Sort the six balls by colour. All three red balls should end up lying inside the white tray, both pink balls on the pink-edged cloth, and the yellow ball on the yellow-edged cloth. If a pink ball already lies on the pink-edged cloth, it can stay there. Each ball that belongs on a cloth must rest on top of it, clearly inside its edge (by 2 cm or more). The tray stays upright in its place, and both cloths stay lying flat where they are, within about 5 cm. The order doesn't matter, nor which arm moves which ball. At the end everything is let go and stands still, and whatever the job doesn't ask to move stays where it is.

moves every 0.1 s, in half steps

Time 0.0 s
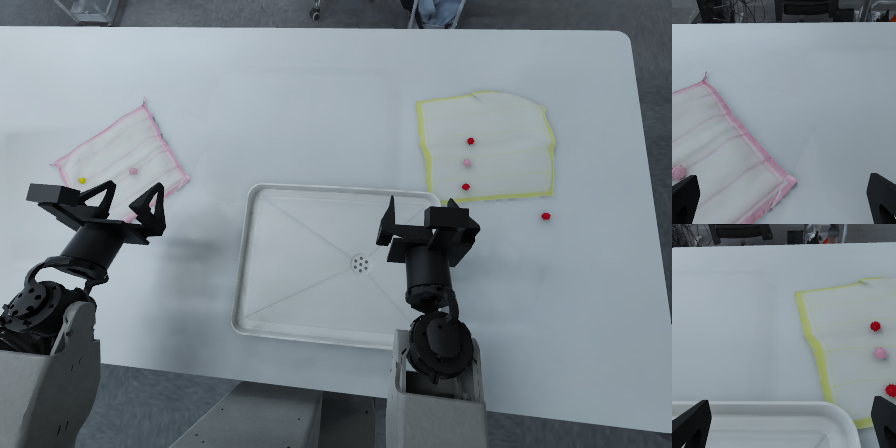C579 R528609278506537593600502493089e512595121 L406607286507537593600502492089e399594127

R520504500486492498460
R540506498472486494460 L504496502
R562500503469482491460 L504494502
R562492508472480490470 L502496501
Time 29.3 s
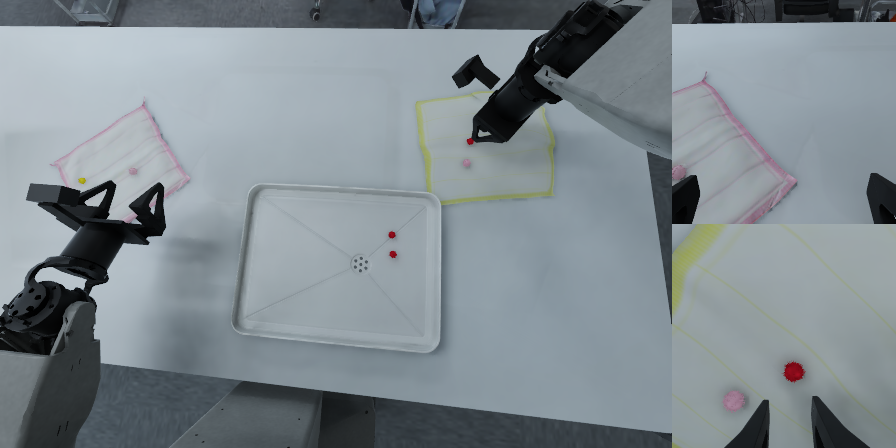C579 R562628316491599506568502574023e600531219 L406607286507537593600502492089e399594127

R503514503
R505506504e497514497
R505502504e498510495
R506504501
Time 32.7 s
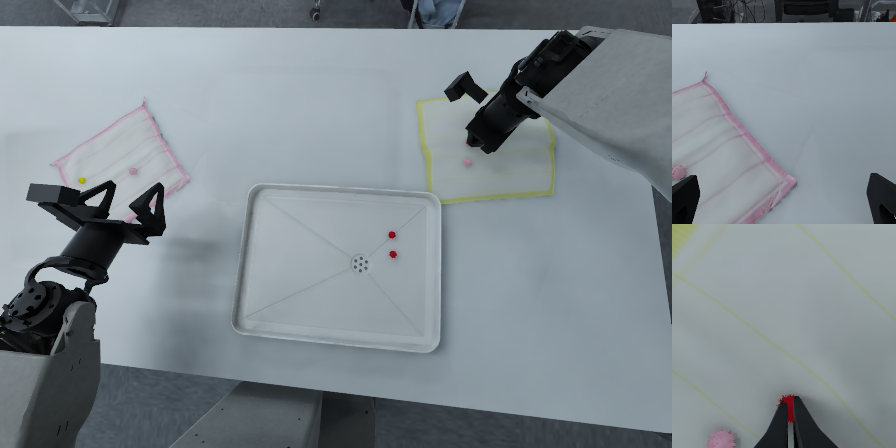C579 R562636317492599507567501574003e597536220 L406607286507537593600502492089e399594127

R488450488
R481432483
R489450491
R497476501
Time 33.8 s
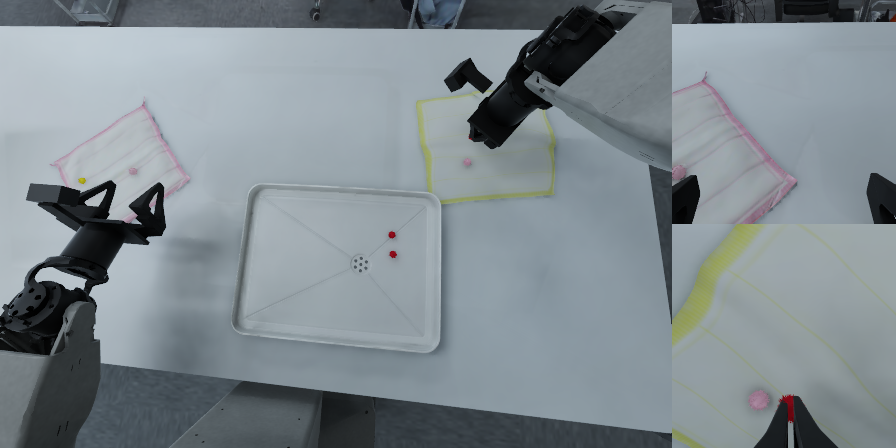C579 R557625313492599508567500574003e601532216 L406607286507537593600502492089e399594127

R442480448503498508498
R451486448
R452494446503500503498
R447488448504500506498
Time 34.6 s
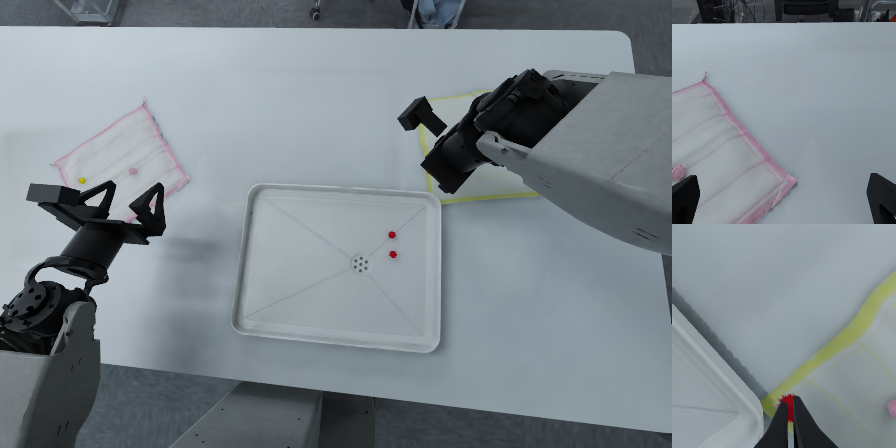C579 R537621295486598513567500574003e606529208 L406607286507537593600502492089e399594127

R446502443502500505498
R445506441502498505498
R443502446504498506498
R443500446504500506498
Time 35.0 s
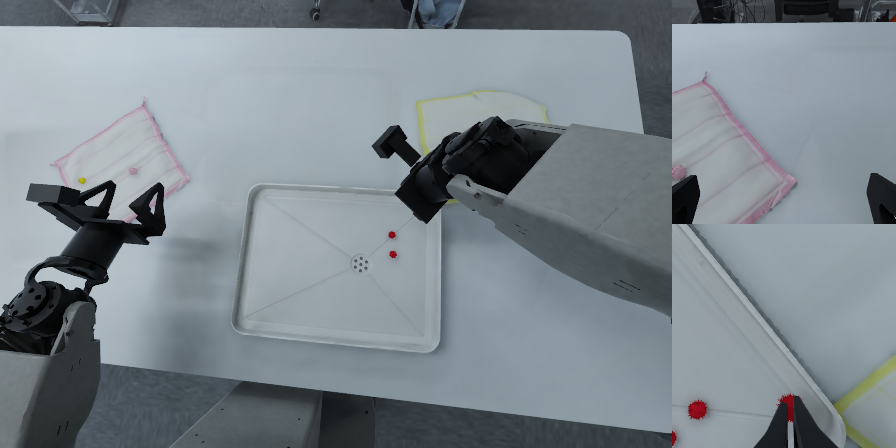C579 R525622284483597516567500574003e607531204 L406607286507537593600502492089e399594127

R443502446502500505498
R443504446502498505498
R444510449504498506498
R450510454504500506498
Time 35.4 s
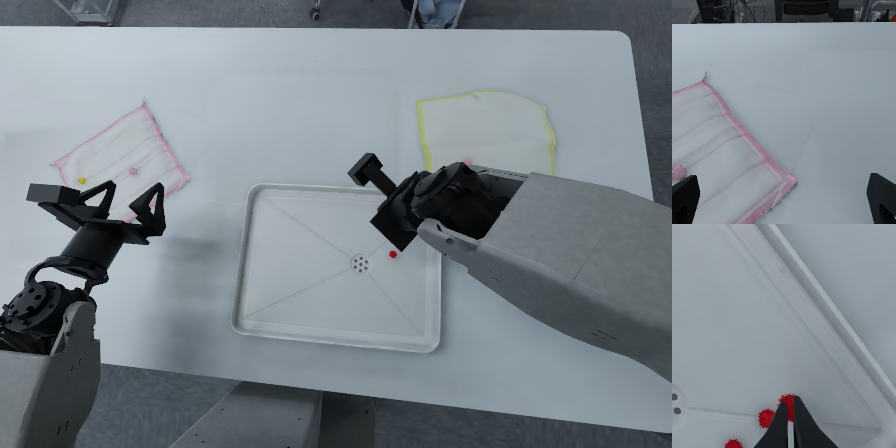C579 R515623274480596519567499574003e607534202 L406607286507537593600502492089e399594127

R463510466
R471516476e495504506
R478518486e496504509
R481516489501500503498
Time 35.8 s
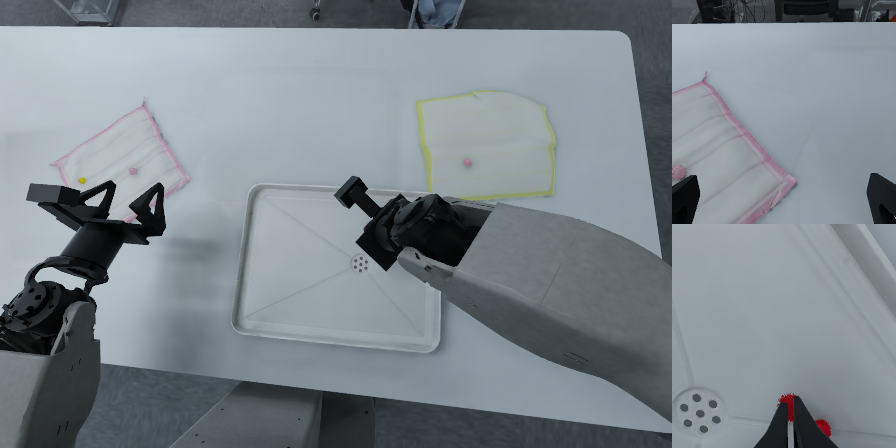C579 R510627269479596518567501574003e606537202 L406607286507537593600502492089e399594127

R483508499
R487510494
R492512494
R495514498
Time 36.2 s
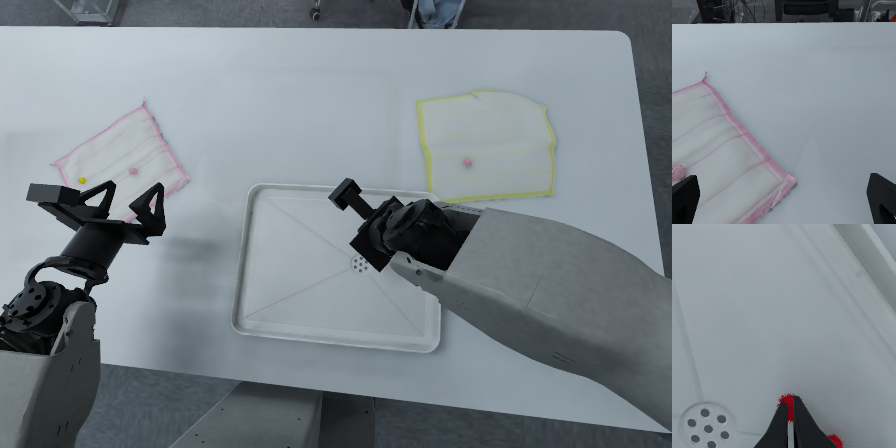C579 R508629268478596519567500574003e605538203 L406607286507537593600502492089e399594127

R497514501
R498516499
R498514499
R499508502
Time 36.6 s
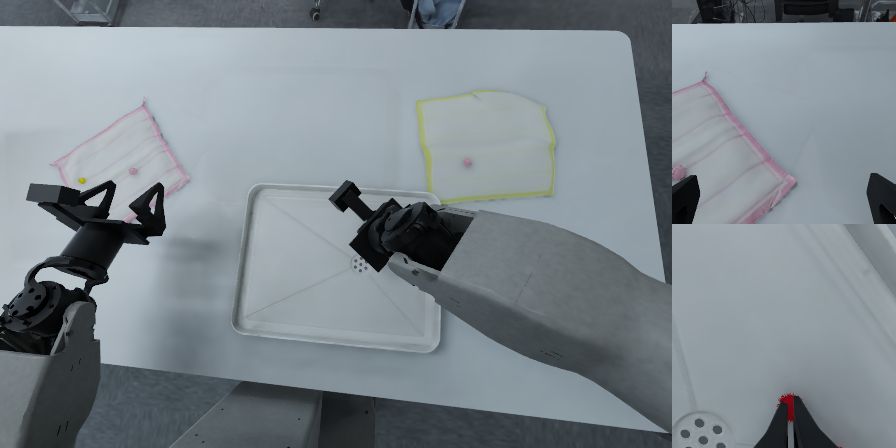C579 R508631268478596519568500574003e604539203 L406607286507537593600502492089e399594127

R500502500
hold
hold
R499498502502500501532
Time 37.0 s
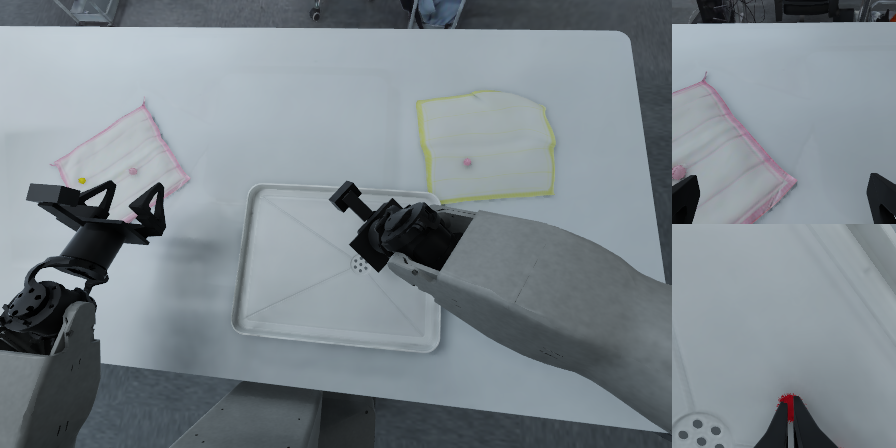C579 R508632268478596519568500574003e604539203 L406607286507537593600502492089e399594127

R499498502502500501532
R500500500500498500523
hold
hold
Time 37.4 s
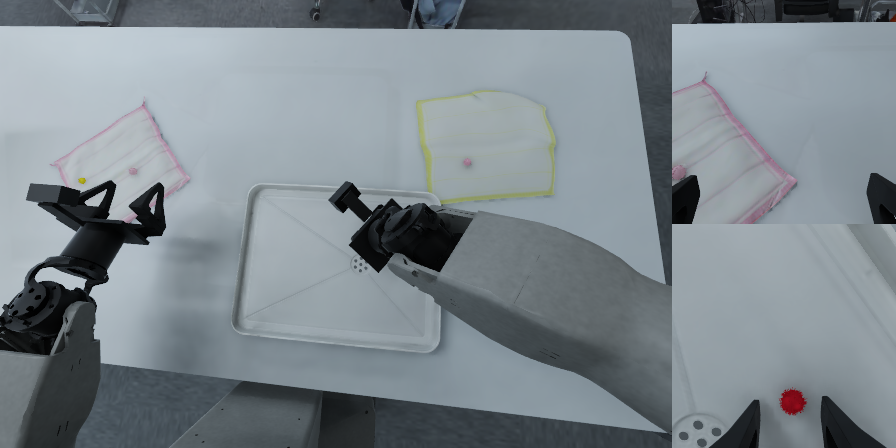C579 R508632268478596520567500574034e604539203 L406607286507537593600502492089e399594127

hold
hold
R498484499
R498470499
R498450499
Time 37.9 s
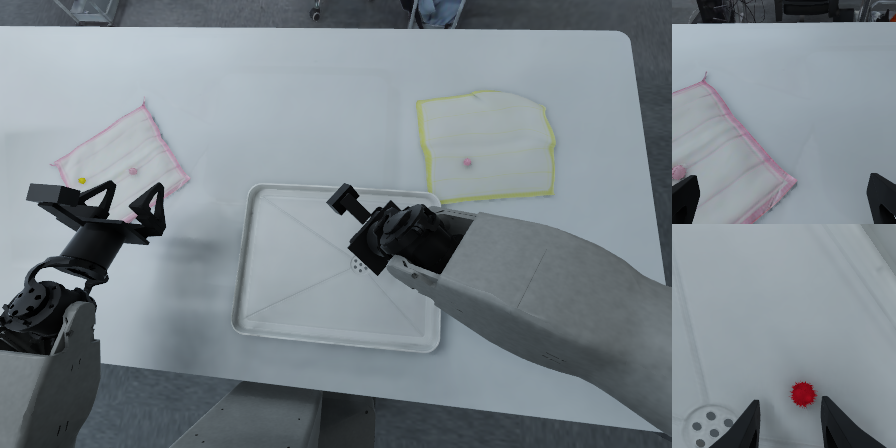C579 R507629267478596518567502575034e605538203 L406607286507537593600502492089e399594127

R502432505
R503452508
R503482503
hold
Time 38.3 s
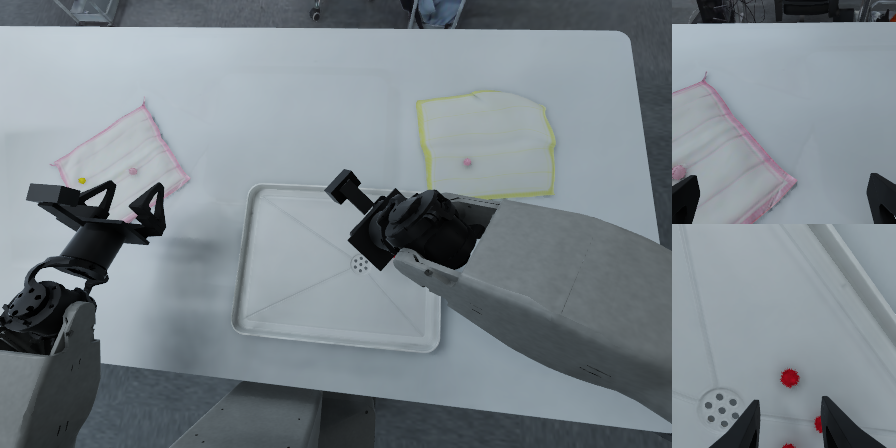C579 R507620269478595520567500574034e606535202 L406607286507537593600502492089e399594127

R503504497
hold
hold
hold
R522482499 L500500500500500500460
